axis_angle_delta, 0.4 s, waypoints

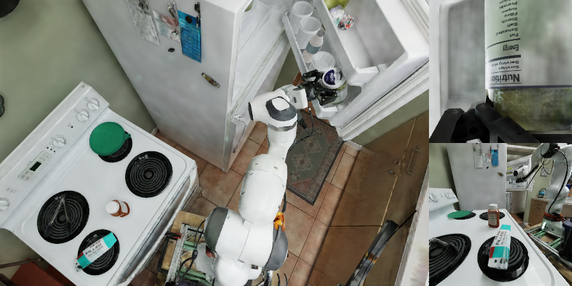R 702 -244 459, 56 -82 5, 82 56 -11, 76. Camera 101 75 1159, 34 8 -94, 23 -97 0

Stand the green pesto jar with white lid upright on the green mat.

position: -0.8 3.0 1.7; rotation: -0.94 -0.13 0.32 14.7; gripper: 3.7
